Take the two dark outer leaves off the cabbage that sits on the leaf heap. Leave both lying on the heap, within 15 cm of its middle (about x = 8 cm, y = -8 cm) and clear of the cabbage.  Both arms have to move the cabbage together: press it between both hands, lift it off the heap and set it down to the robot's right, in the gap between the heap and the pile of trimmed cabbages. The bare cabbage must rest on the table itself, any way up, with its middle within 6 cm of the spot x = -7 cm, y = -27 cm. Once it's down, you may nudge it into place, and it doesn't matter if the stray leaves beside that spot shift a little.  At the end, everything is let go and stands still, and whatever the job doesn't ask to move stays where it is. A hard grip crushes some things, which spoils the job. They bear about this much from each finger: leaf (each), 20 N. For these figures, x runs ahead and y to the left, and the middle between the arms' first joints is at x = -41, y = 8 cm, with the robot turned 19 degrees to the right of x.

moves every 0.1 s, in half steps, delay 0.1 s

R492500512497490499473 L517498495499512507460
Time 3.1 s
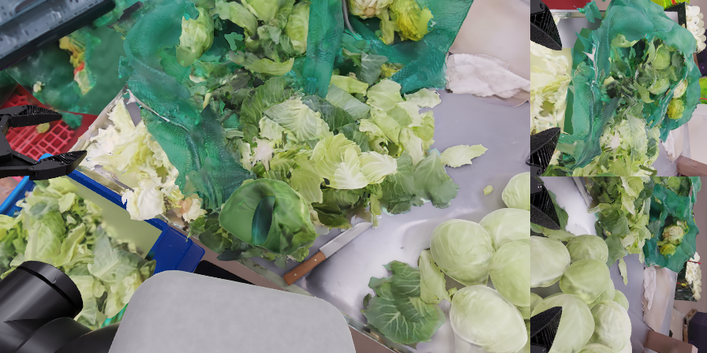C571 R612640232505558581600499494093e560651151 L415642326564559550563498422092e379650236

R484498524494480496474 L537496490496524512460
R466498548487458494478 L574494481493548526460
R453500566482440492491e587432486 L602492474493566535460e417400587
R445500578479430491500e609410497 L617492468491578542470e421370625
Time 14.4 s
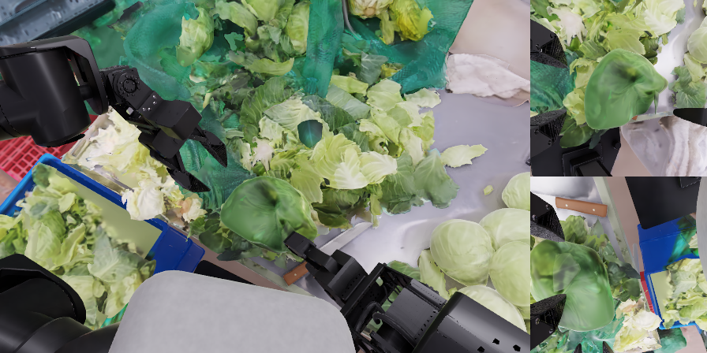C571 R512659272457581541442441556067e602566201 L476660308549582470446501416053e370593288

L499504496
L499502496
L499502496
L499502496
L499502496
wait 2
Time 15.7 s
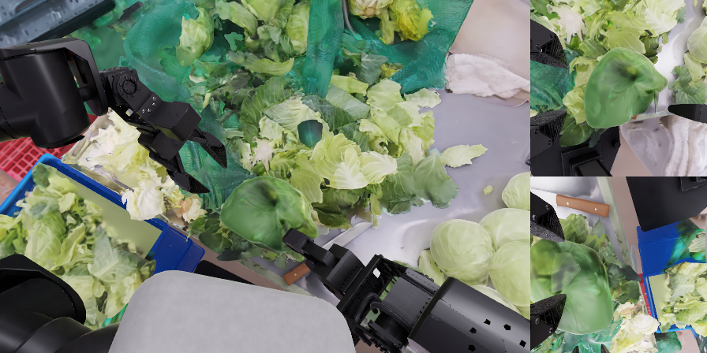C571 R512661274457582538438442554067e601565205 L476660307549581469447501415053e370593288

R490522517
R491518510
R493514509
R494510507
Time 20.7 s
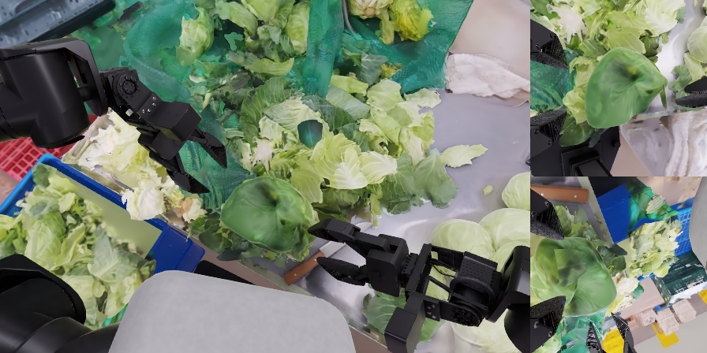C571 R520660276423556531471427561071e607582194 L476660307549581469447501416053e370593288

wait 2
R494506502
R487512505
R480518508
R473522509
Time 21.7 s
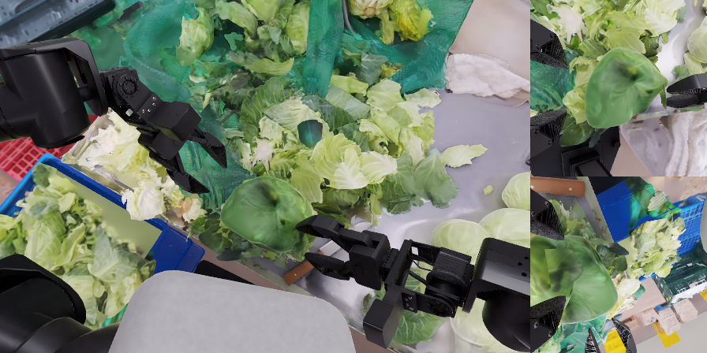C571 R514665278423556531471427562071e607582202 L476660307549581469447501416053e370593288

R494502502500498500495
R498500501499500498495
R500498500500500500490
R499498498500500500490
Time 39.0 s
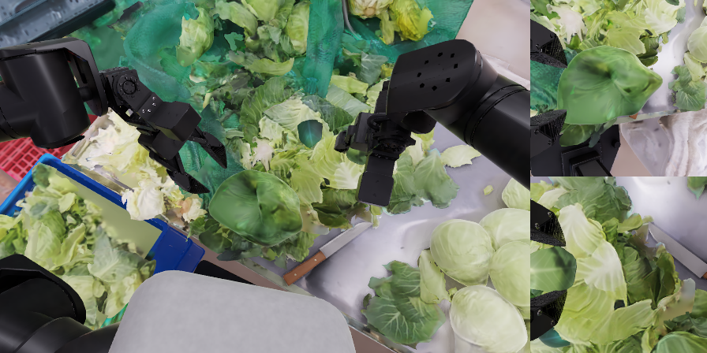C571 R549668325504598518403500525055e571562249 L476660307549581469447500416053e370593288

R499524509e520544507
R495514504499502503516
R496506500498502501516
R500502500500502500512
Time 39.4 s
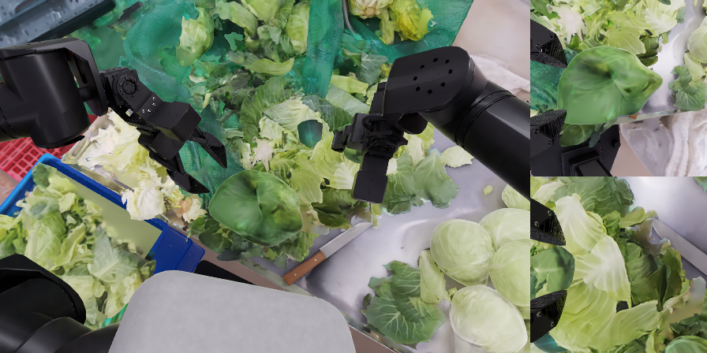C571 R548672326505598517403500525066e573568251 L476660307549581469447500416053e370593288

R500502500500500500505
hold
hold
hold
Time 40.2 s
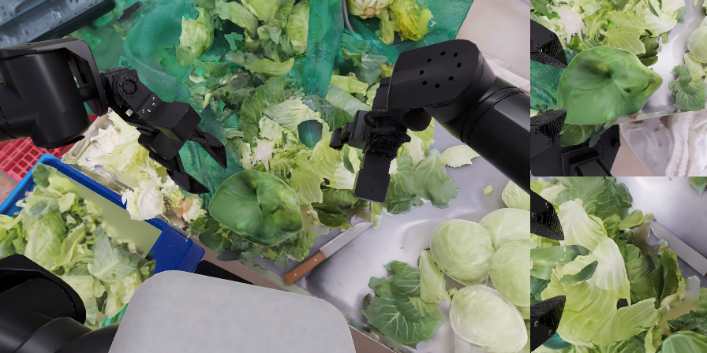C571 R547665324504599514405499532069e574565249 L476660307549581469447500416053e370593288

R474440446481564512490e529476465
R462468438479576517490
R451492427480578519490
R453500426482580520494
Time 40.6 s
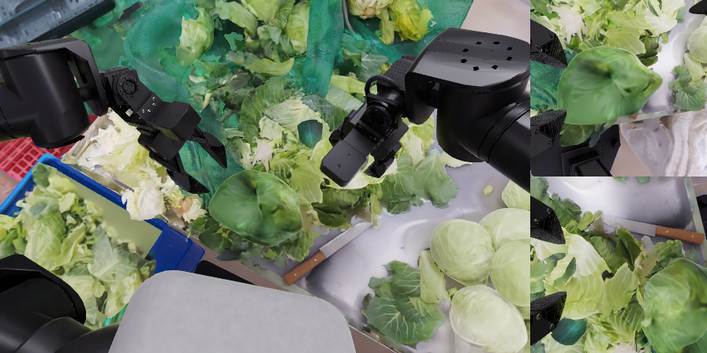C571 R540657313496600500437497577058e578560242 L476660307549581469447500416053e370593288

R449512428487576520500
R448518435490570519500e529500469
R453516443493556516500e528510478
R456514455495544515500
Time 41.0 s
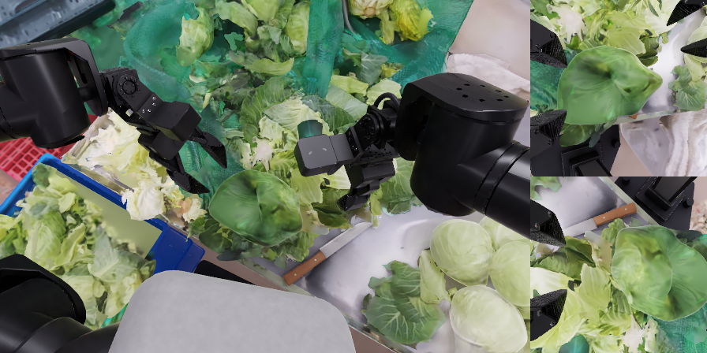C571 R530660300481598499486499599056e582557236 L476660307549581469447500416053e370593288

R471510471497528510500
R481506480499518507500
R492504490500510504500
R496502495
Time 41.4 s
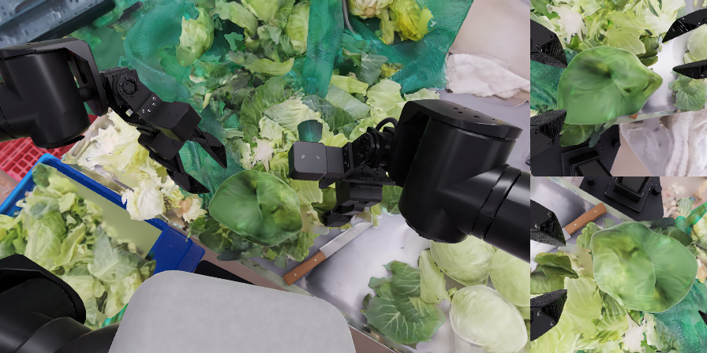C571 R526662296476597501501499600056e584559235 L476660307549581469447500416053e370593288

hold
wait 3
R497506499 L496504495500494500500
R495514498 L494510490501486502500
R490528496497502499500 L487516479500474500500
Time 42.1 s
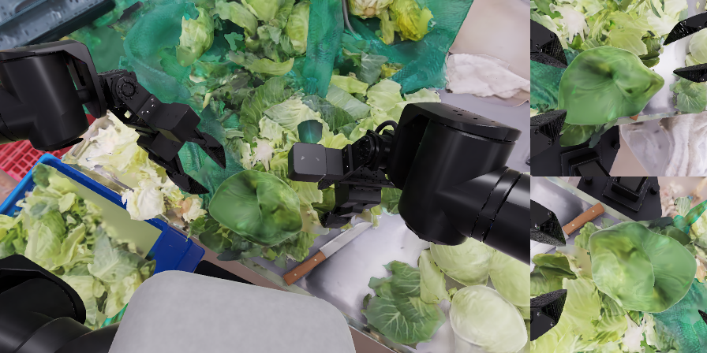C571 R525663296476597501502499600056e584560235 L475662306550582472451500413053e368595285

R486538493497504499500 L482520473500464500500
R486542493 L479520470500462500500
R486542493498502501500 L482518471500466500500
R488540492 L484518472500468500500
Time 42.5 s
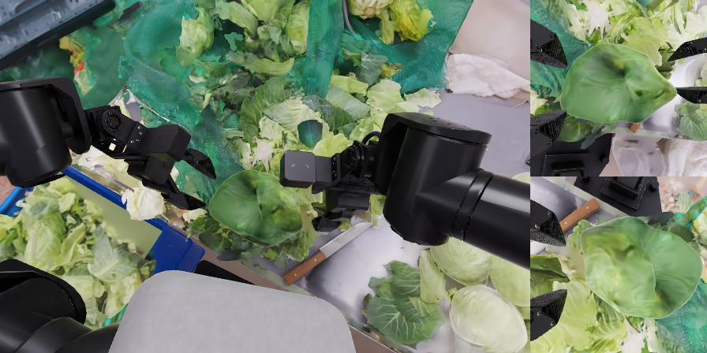C571 R523670295476597501504500600056e583563239 L471667301555582486477499403053e363601276

R491538495 L483518474502468499500
R491534499 L493526481502476499500
R491532499 L501534487500486500500
R487524499 L506538489
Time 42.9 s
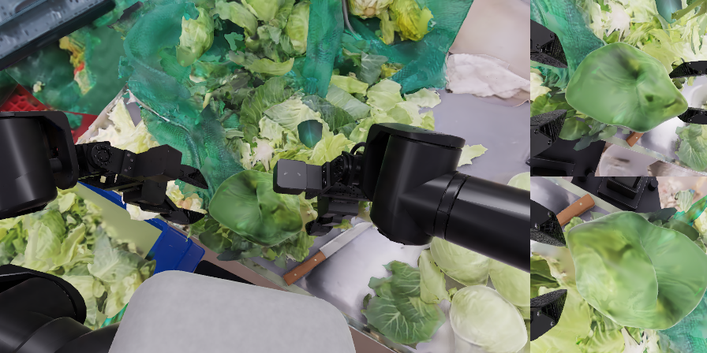C571 R520677294476597501504500600056e582566242 L469672298557582498495501400053e360606270

R485518500 L511538489
R481510501 L516528496
R479504502 L520520496
R481502501 L523510497
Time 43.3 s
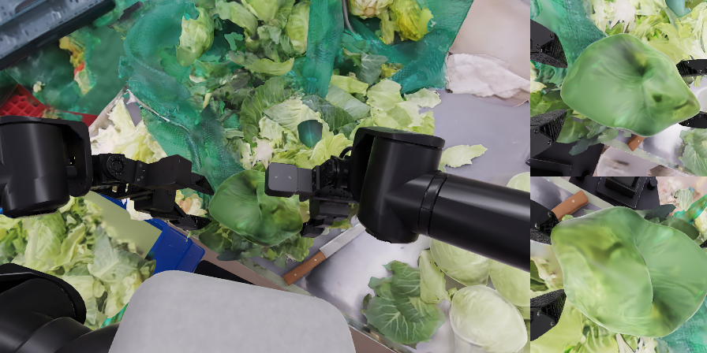C571 R517680294476597501505500600056e580568245 L472678297557582497495500400053e362604274

R483502500e497514508 L521506498
R479500502e499514507 L519502499
R477498503 L517500495
R477496503 L515498494
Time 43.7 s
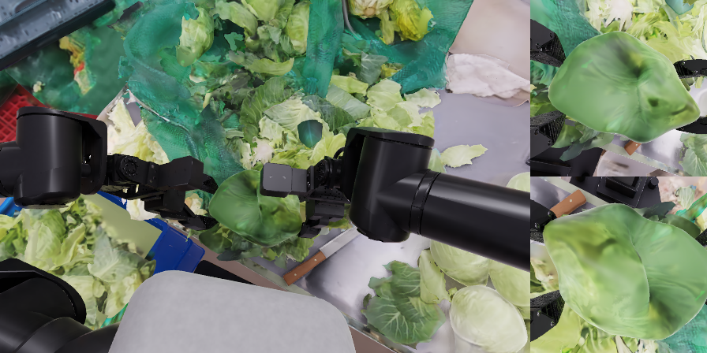C571 R517681294478598500506501600056e580569246 L475679297556583498496500400054e364600280

R477494503 L515496494
R477494503 L513494495
R477494503 L511492496
R477494503 L510492494
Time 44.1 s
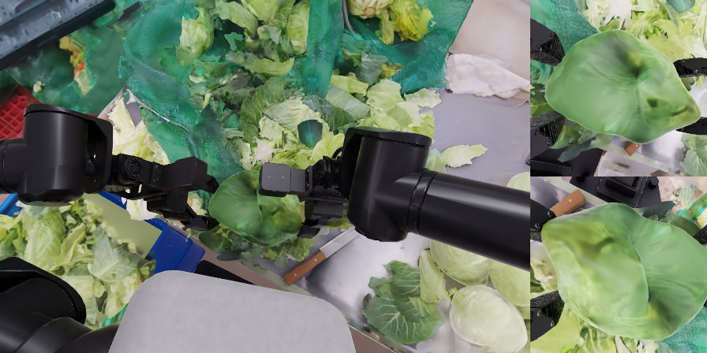C571 R517681294478598500506501600056e579570246 L476680297555583498496500400055e365599281

R477494503 L510492494
R479494502 L509492494
R479494502 L509492494
R479494502 L510492494
R479494502 L510492494
R479494502 L510492494
R473490502 L515488494
R468484502 L519484494
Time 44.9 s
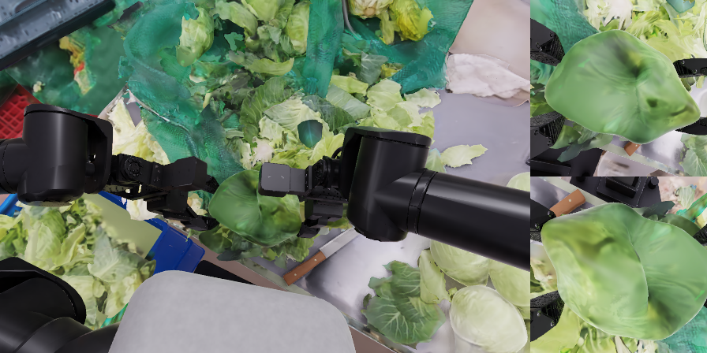C571 R516681294478598500506501600056e579569246 L476680297555583498496500400055e365599281

R470472501502498506500 L519472493
R470460501502496506500 L517458493500502494500
R472450505502496506500 L519448494501502493500
R471446503503496507500 L519444494503502492500
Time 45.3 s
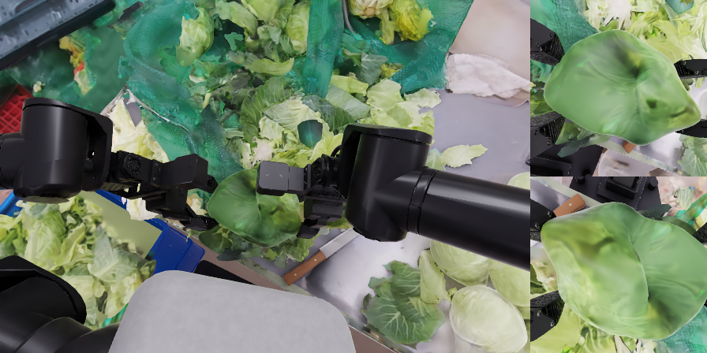C571 R516677293479598499507502600056e579567246 L475676297554584497497498400055e366598282

R472454505505496507500e504490490 L520452496503504492500
R472464505504496505500 L520462496501504493500
R471478503503494507500 L517474493501502493500
R471484503503494507500 L519480493501502493500
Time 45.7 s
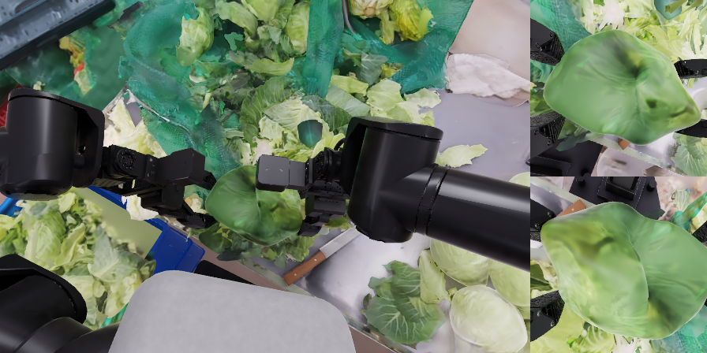C571 R516672294479598500507501600056e580565244 L475671297554584498497499400055e366598282

R471486503502496506500 L519484494500504494500
R471486503502496506500 L517484495500504494500
R472486505503496507500 L517484495501502493500
R473486507503496507500 L518484497501502493500
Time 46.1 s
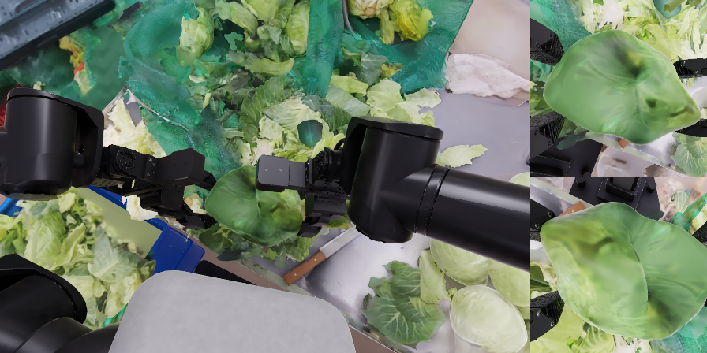C571 R516672293479598500507502600056e580565244 L475671296554584497496499400055e366598282

R472486505503496507500 L517484495501502493500
R472486505503494507500 L517484495500502494500
R472486505503494507500 L517484495500504494500
R472488505502496506500 L517484495502504495500
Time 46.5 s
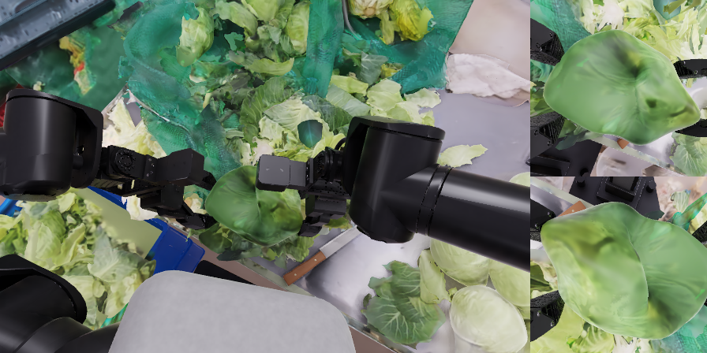C571 R516672293479598500507502600056e580565244 L475671296555584497496499400055e365598281

R472488505502496506500 L517484495502502495500
R472488505502496506500 L519484494501502493500
R474488504503496507500 L519484494500504494500
R473488502503496507500 L519484494500504494500
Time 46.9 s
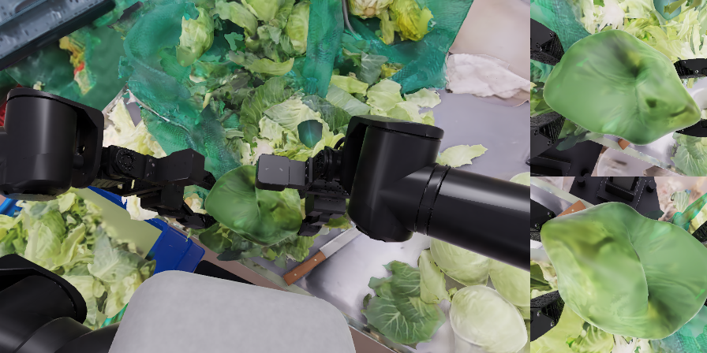C571 R516672293479598500507502600056e580565244 L475671297554584498496500400055e366598282

R473488502503496507500 L519484494501502493500
R472488505502496506500 L517484495501502493500
R472488505502496506500 L519484494500502494500
R471488503502494506500 L519484493500504494500
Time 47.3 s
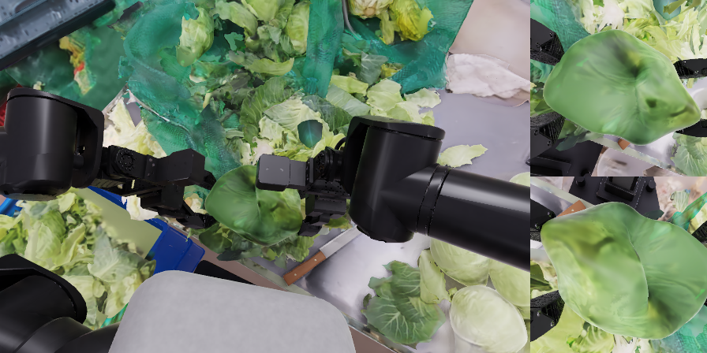C571 R516672294479598500507502600056e580565244 L475671297554584498497500400055e366597282

R473486502503494507500 L519484494500504494500
R474486504503496507500 L519484494501502493500
R472486505503496507500 L519484494501502491500
R472488505502496506500 L517484495501502491500
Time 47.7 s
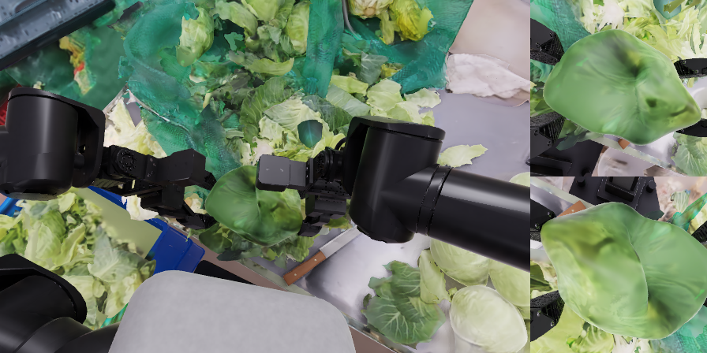C571 R516672293479598500507502600056e580565244 L475671297554584498496500400055e366597282

R474488504502496506500 L517484495500502494500
R473488502502496506500 L519486493500504494500
R473488502502496506500 L519486493500504494500
R473488502502496506500 L519484494500502494500
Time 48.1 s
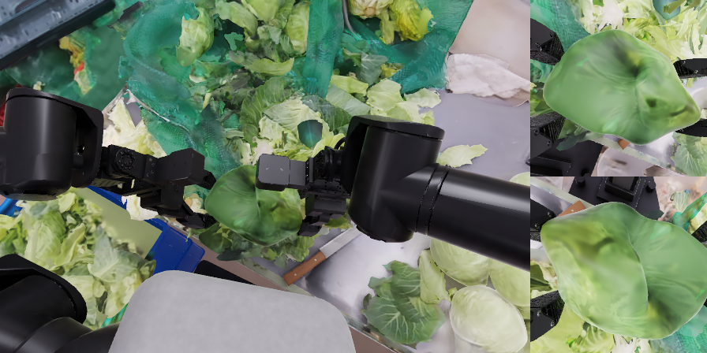C571 R516672293479598500507502600056e580565244 L475671297554584498496500400055e366598282

R474488504503496507500 L519484493500502494500
R472488505503494507500 L519484494500502494500
R472488505503494507500 L517484495501502493500
R471488503502496506500 L517484495501504493500
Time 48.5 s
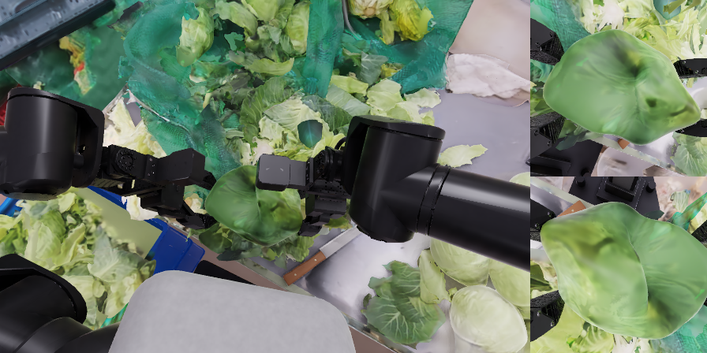C571 R516672294479598500507502600056e580565244 L475671297554584498497499400055e366597282

R473488502502496506500 L517484495500504494500
R473488502502496506500 L519486494500502494500
R474488504503496507500 L519486494500502494500
R474488504503496507500 L519484494501502493500
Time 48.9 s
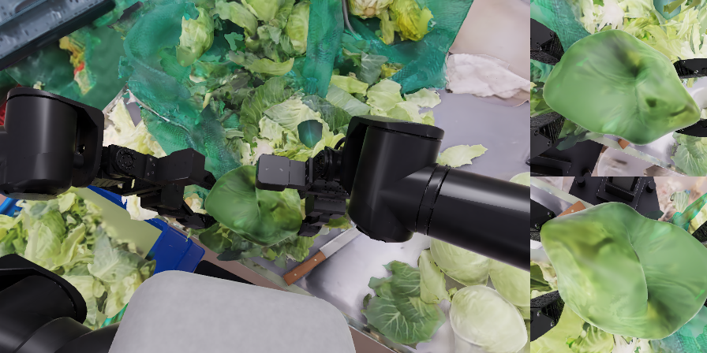C571 R516672293479598500507502600056e580565244 L475671297554584498496500400055e366597282

R472488505502494506500 L517484495501502493500
R472488505502494506500 L517486493500502494500
R471488503503496507500 L519486493500504494500
R473488502503496507500 L519484493500504494500
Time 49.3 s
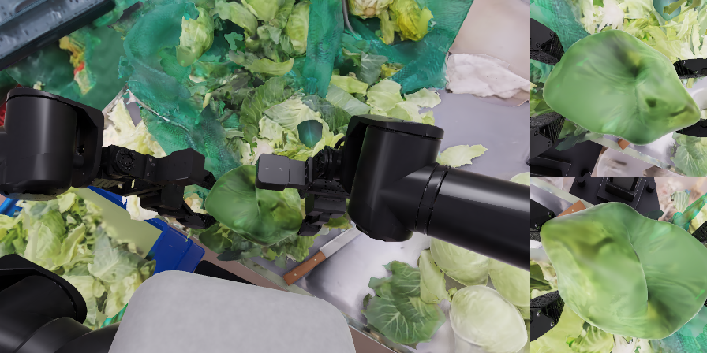C571 R516672293479598500507502600056e580565244 L475671297554584498496500400055e366597282

R474488504503496507500 L519484494500502494500
R472488505502496506500 L517484495500502494500
R472488505502494506500 L517484495501502493500
R472488505502494506500 L517484495501502493500
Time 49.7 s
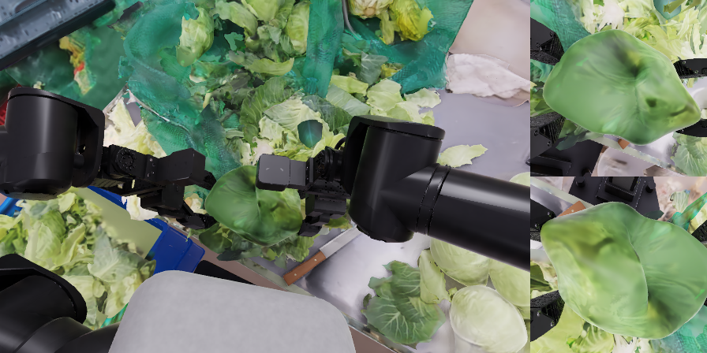C571 R516672293479598499507502600056e580565244 L475671297554584498497499400055e366597282

R474488504503496507500 L519484494501504493500
R473488502503496507500 L519484494501504493500
R473488502503496507500 L519484494500502494500
R473488502502496506500 L519486494500502494500
